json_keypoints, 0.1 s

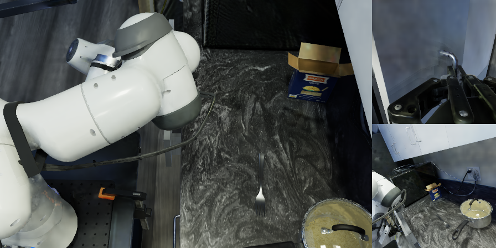R 235 501 -125, 64 10 -76, -76 1 -65, 9. Camera 320 -312 981, 0 54 -84, 100 -1 0
{"arm": {"points": [158.1, 488.5, -33.8, 246.2, 501.0, -115.5, 224.4, 501.2, -134.0]}}

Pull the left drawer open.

{"arm": {"points": [103.4, 478.6, -31.2, 184.3, 501.2, -117.4, 168.6, 501.7, -129.8]}}
